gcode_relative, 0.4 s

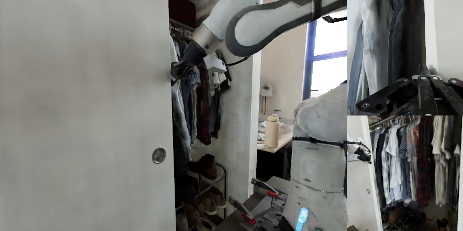R 395 229 466, 75 20 -63, -29 96 -3, 0. Camera -63 568 400, 79 -60 -12, -60 -80 -3

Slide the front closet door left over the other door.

G91 G1 X-0.2 Y0.8 Z-0.1 A-0.1 B-0.4 C0.1 S0.0
